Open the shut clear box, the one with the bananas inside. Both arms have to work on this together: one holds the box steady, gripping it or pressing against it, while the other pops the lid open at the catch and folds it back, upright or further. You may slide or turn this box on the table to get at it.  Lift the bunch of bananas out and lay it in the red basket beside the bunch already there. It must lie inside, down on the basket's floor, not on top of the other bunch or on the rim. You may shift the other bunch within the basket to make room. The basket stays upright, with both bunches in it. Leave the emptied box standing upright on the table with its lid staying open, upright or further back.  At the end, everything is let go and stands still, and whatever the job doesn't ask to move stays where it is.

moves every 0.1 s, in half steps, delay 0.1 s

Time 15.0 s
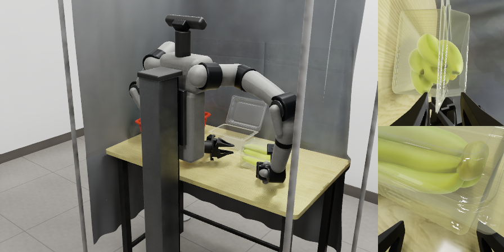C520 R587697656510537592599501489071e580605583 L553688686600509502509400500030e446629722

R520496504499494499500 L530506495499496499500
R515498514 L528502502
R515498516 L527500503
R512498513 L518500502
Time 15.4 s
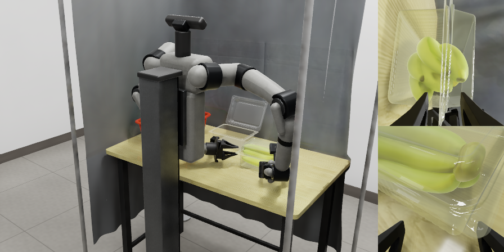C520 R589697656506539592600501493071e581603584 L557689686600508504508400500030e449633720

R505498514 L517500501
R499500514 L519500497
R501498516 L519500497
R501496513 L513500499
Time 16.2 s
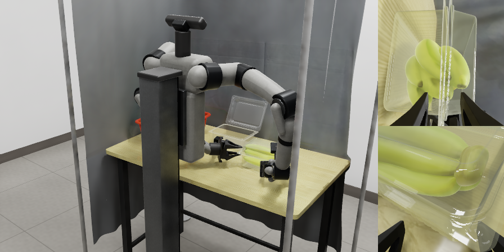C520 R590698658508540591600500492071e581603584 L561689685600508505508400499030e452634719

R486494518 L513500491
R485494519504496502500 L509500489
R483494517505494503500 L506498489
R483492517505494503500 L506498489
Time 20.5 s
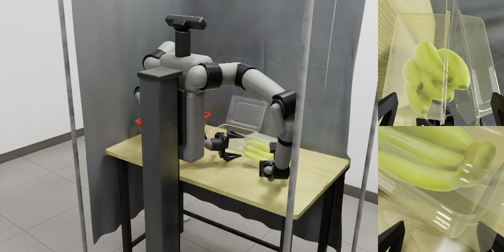C520 R589697659506539592600500493071e581604584 L562685688599509507510400499088e451632721

R521500484 L482500498
R502500460 L466496501
R481500439 L449492503
R481506442496504498500 L456496502
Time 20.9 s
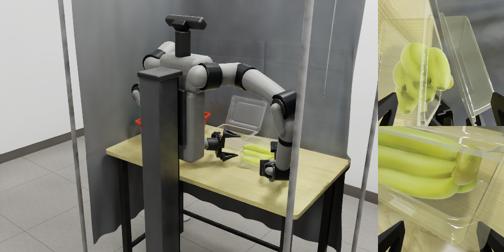C520 R588696657504536593600501495071e581603584 L557684688599508506508400500088e448630722

R480498451494504500500 L476480500
R479480455 L491458492
R480454475 L495446486
R488438495 L498450494
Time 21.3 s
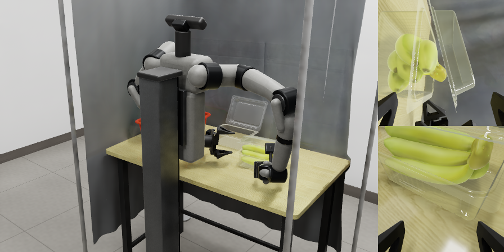C520 R581693649504537593600502495071e580599582 L552678686600508505508400502088e444626723

R509452519 L500468497
R527480524496502493500 L503488500
R526494523496502496500
R520496514
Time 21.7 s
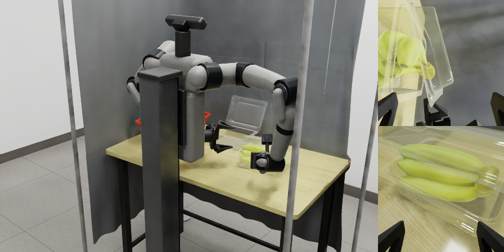C520 R579685653504538593600501495071e581592583 L552673685600508505508400502088e443623724

R519506510
R521514508
R518512511
R518510502
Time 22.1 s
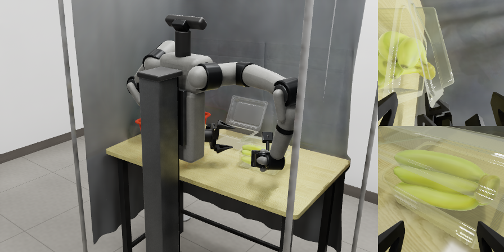C520 R580685657504537593600502495071e582593583 L552673685600508505508400501088e443623724

R517512498
R517516495
R516518494
R513518491
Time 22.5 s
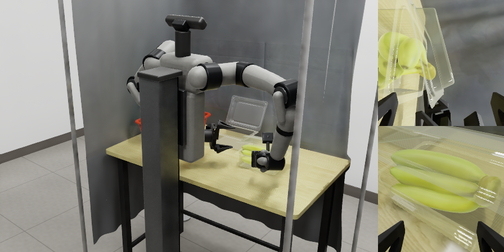C520 R580686658504537593600501495071e582594583 L552673685600508505508400501088e443623724

R513516491
R512514489
R510510491
R510510491
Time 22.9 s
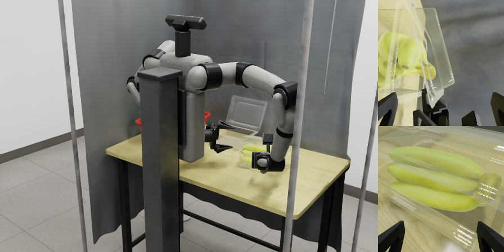C520 R581687658504537593600501495071e581596583 L552673685600508505508400501088e443623724

R512510489
R510506494
R507504496
R503504495
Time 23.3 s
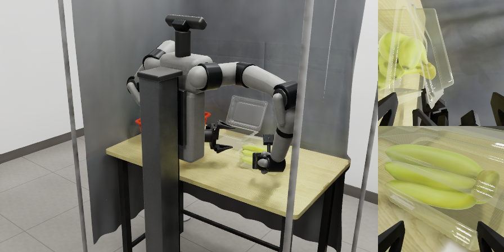C520 R581688658505537593600501495071e581596583 L552673685600508505508400501088e444623724

R504504496
R502504496
R502504496
R500504497
R500504497
R500502497
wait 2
L517500493
L535500485
L543484488
L541470498
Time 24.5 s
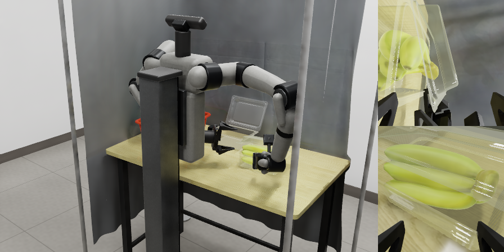C520 R582688658505537593600500494071e581596583 L555674683599510505510401501088e446625724

L540460515503502503500
L543450524504504507500
L545446530508506509500
L542450529508508512500
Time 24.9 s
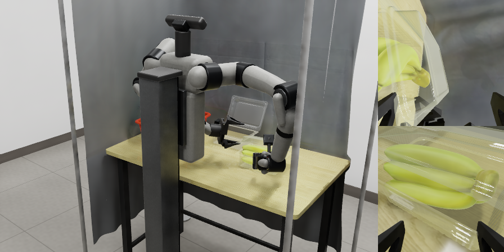C520 R582688658505537593600500494071e581596583 L562668686599515503515401499088e451623727

L542448532510512515500
L545446535512516516500
L546452539516518518500
L544460541516518518500
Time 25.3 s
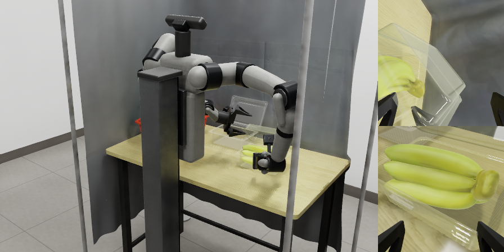C520 R582688658505537593600500494071e581596583 L569660693596528496528404489088e456613734

L544472541519520518500
L543482539520520517500
L528490526514512509500
L523494517510512505500
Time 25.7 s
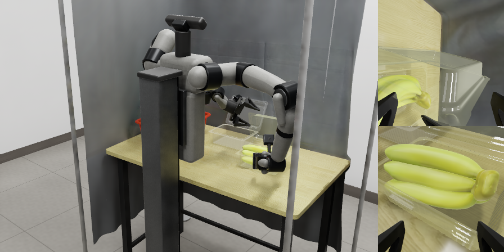C520 R582688658505537593600500494071e581596583 L577655702591541489537411474088e462603738

L520504514508516506500
L524500524511512506500
L519490515507508502500
L514496504504508502500
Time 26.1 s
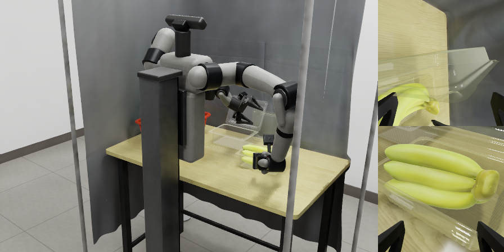C520 R582688658505537593600500494071e581596583 L581656706588546485538415465088e465600739

L511502506504508502500
L514500509504508502500
L514498509504508502500
L514498506503508500500
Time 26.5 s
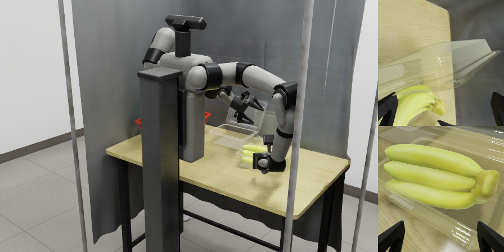C520 R582688658505537593600500494071e581596583 L582657708585549482539417460088e467598739

L514498506504508499500
L511496503e514488501
L509492498e508488500
L505494493
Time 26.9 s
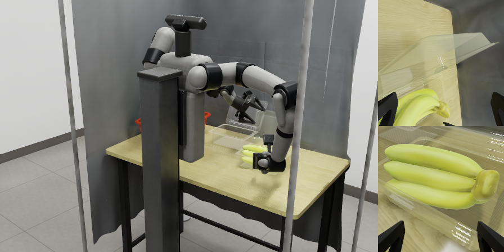C520 R582688658505537593600500494071e581596583 L584658710584550481538419456088e469597739

L503496495
L503498495
L503498497
hold
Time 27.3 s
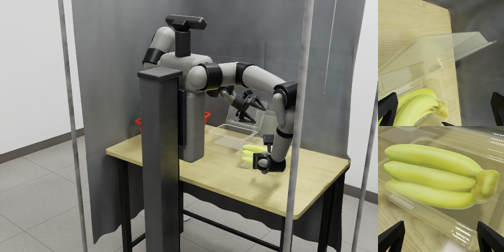C520 R582688658505537593600500494071e581596583 L584657709585549480537418456088e470596739

hold
hold
L496500496505504503500
L491502492511510503500
L485504486521518505490
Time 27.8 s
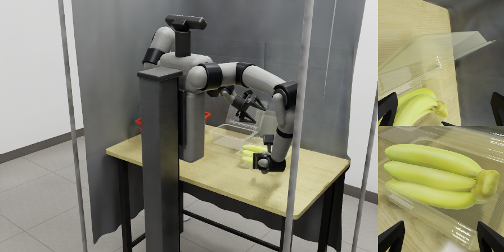C520 R582688658505537593600500494071e581596583 L584657709584550479537419454088e470596739

L481508485528524507490
L481508485531526507486
L481506488531524507493e521448497
L482508486531524507489e527444494
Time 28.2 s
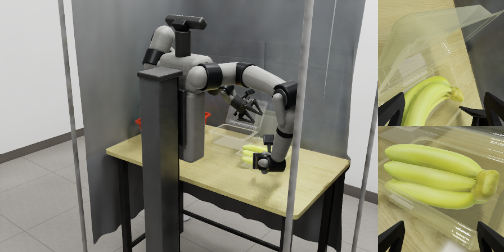C520 R582688658505537593600500494071e581596583 L580659705578558476531430436073e472590739

L490504485531526505493
L497502484530526503491
L491512481531526507495
L491520481531526507495e548454482
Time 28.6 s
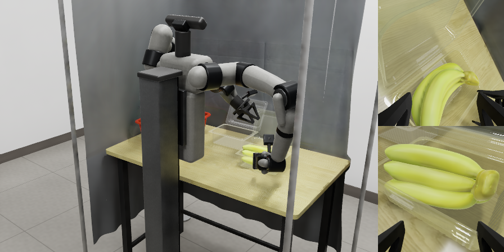C520 R582688658505537593600500494071e581596583 L578661702571566475521446418060e477582738

L500516482531526505500e554448476
L508510482531526505500
L513508478531526505500
L507518478532526506495
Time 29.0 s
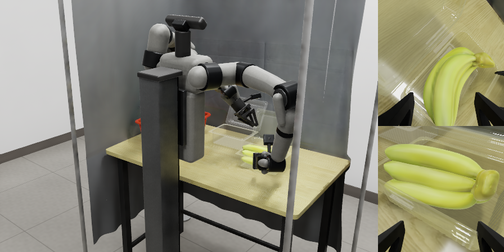C520 R582688658505537593600500494071e581596583 L578664698564574477507465407057e487575734

L501524477531526507495e559466464
L504520478529524506500e563460457
L511514479531526505500
L514512474530526503500
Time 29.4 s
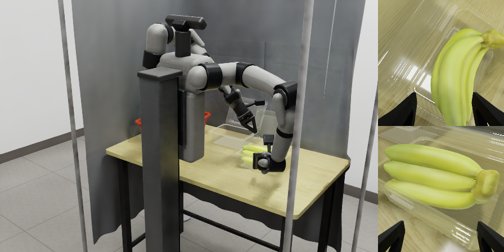C520 R582688658505537593600500494071e581596583 L577670693556581483492484402052e497570728

L507520478531526505500
L503524479531526507494e557476444
L505520479531526507494e559472437
L510512478525524504495
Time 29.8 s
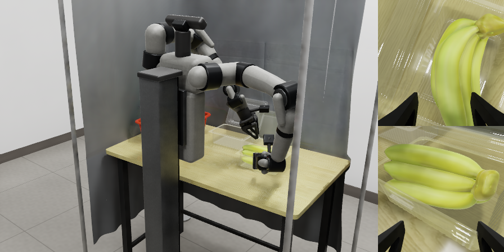C520 R582688658505537593600500494070e581596583 L578674689549586490475504403048e507568720

L508510479521520503500
L502512493518514502500
L501508499513510502500e522488464
L503502500508504500500e514488474
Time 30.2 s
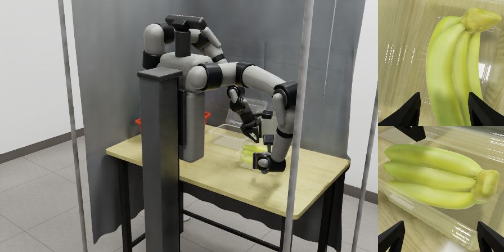C520 R582688658505537593600500494070e581596583 L580676685546588495463514408045e514566713

hold
hold
hold
hold
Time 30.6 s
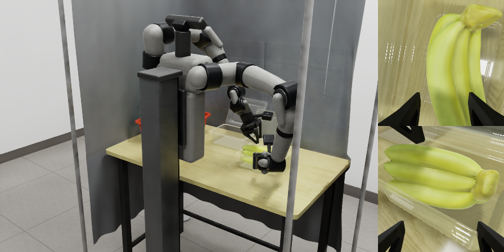C520 R582688658505537593600500494070e581596583 L579677685546589497461516409045e516565710

L514520501
L524538500499496499500
L514534495
L506534495
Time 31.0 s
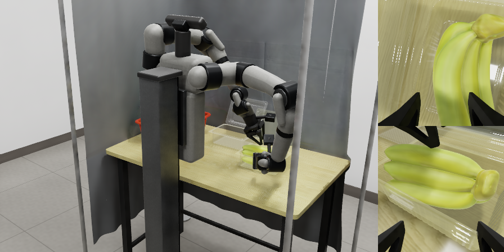C520 R582688658505537593600500494070e581596583 L583680686547588498464517408045e518569709

L513530497500498500500
L509528498
L504524496
L504522499
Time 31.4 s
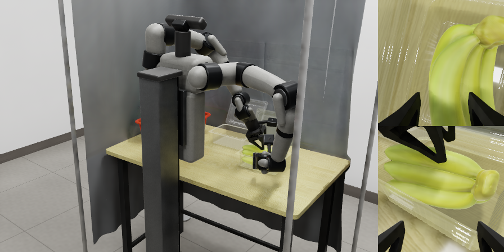C520 R582688658505537593600500494070e581596583 L586685685547588498465517408045e520574709

L503520500
L500514497
L500512497
L501516499
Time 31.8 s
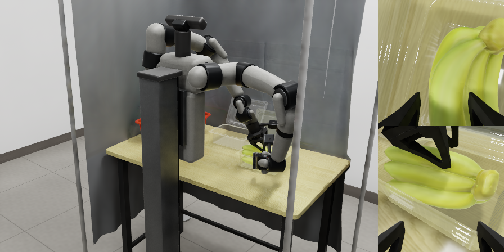C520 R582688658505538593600500494070e581596583 L587687686548588499466517408045e521577708

L501520499
L500518497
L497512497500502503494
L496508498500502503494
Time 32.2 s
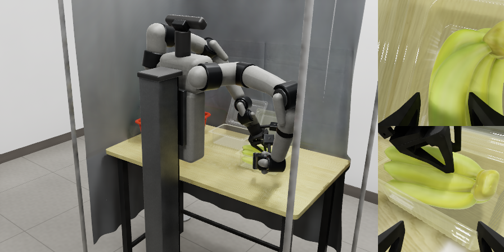C520 R582688658505538593600500494070e581596583 L589690686548588499466517408043e521579708

L496506498499502501488
L496506498499502501488
L496504498500502500488
L494504500501502501488
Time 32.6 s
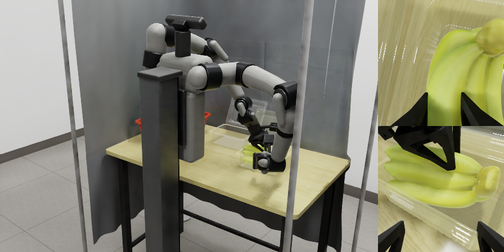C520 R582688658505538593600500494070e581596583 L589690686547588499465517408028e521580708

L494504500501502501488
L497504500500500500494
L497502500500500500494
L497502500500500500494
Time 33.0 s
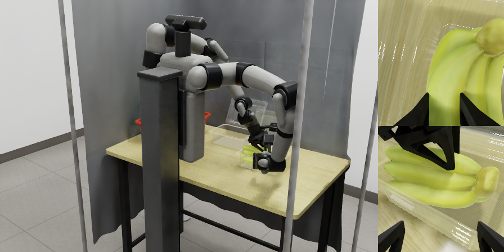C520 R582688658505538593600500494070e581596583 L588690686547588499465517408026e521579708

L499502501500500500504
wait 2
L500492500
R500498500 L501484501
R500492500 L503468500
R499488499 L507456505
R500486500 L511432509
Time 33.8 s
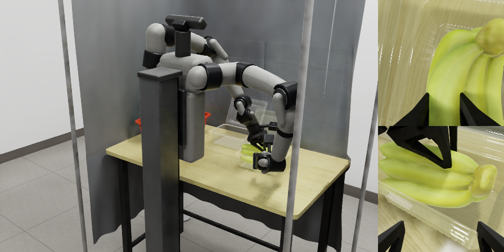C520 R582688657505538592600500494070e581595583 L587688685547588498464517408026e521577708

R497486505 L508418509
R497484508 L506410513
R495486510e500494500 L503444513e483454499
R495484510 L499446517
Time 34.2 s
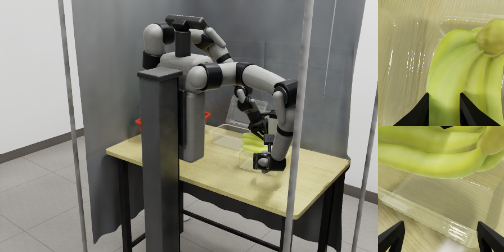C520 R582688656506540591600500494070e582594583 L588674686547588498464517408026e517565708

R497482511 L477442523500494500500
R497482511e500494500 L487452522e469466517
R496480514 L479460537501492499500
R496480514 L450466552500488497500
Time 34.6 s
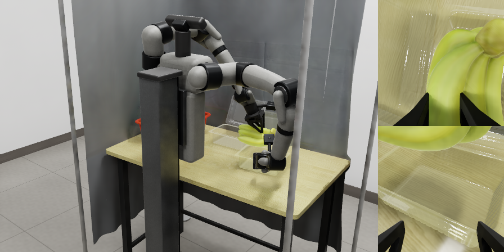C520 R582688656506540591600500494070e582593583 L583666689546589499466516407027e512558710

R497480511506500500500 L425466572503486497500
R496470504500494500500 L423468588504484496500e432442507
R490460498493488501500 L426466585503484495500e432444499
R493452493492486500500 L428464575502484496500
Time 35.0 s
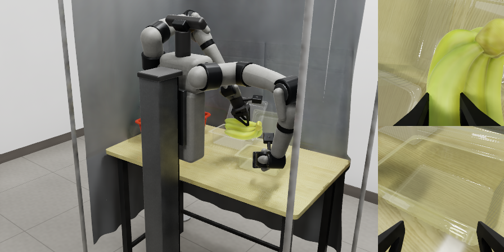C520 R581686655505543590600500495070e582590583 L567662703545589504474517405027e500550714

R495452491490486498500 L429468574502484496500
R492462494493488501500 L429472579502486496500
R493466501497490500500 L429474582502486496500
R493476507501494501500 L433476584502484496500
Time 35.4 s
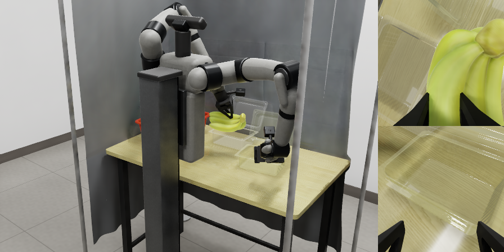C520 R581680651499552586600500502070e581579584 L550659718544589509484518403027e485543716

R492482512504496502500 L437480583502484496500e411496518
R494484514506496500500 L437484586502486496500e407506522
R492484515506496500500 L433490587500484494500
R492484515506498500500 L431494588500484497500
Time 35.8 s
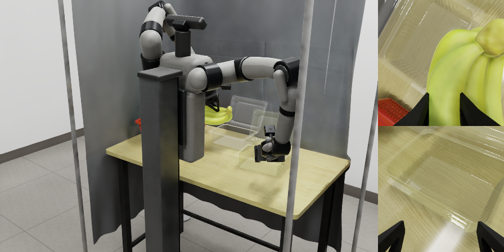C520 R581680650498553585600500503070e581576584 L535657734544588515494519402027e469542718

R494484514507498502500 L434490594503484497500
R497490508 L438486593502486496500e423516504
R497494505 L432490592502484496500
R498496504 L429494592500482497500
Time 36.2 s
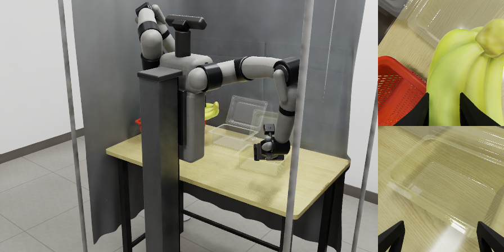C520 R580678652497551586600501503070e581576584 L520656752543588520504520402027e456544719

R500496503 L431494591501484499500
L434496588503486497500
L436500584503486497500e453526504
L439504579500488497500e458528508
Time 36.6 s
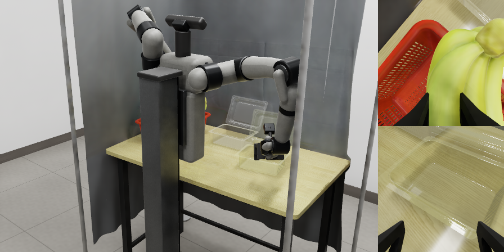C520 R580678652497551586600500503070e581576584 L505657770541588525514521403027e447547719

L440506577500488497500
L448506565501490499500
L463502552501492499500
L481496539502494496500e478520506
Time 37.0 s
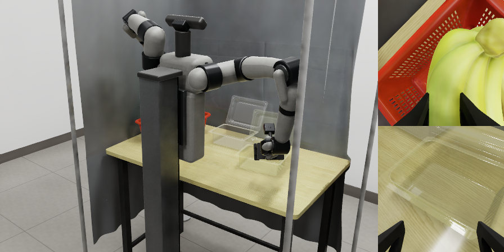C520 R580678652497551586600501503070e581576584 L493659783538588528521521405027e442552721

L491494532502496496500e474520504
L489498518
L489504502
L498494504
